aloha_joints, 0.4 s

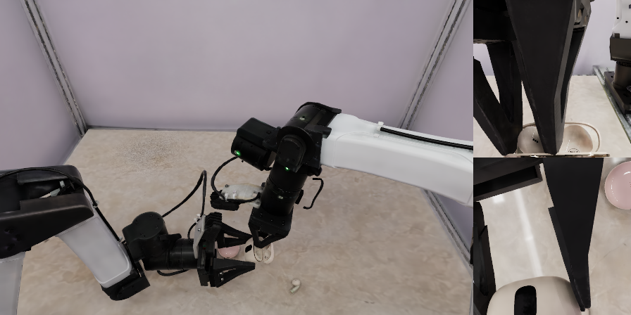R joints 57 111 104 -75 -13 -18, 187 -42 167, -12 24 -96, 96 -22 -17, 17. L joints -56 116 33 86 31 -2, 172 -17 141, 4 -100 4, -100 -4 1, 53. Camera -146 -6 657, 75 2 -66, 3 -100 0
[-0.982, 2.028, 0.574, 1.508, 0.547, -0.031, 0.60, 1.003, 1.944, 1.817, -1.301, -0.222, -0.315, 0.19]

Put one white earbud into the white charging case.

[-0.978, 2.032, 0.578, 1.506, 0.558, -0.031, 0.48, 0.997, 1.949, 1.807, -1.300, -0.242, -0.317, 0.36]
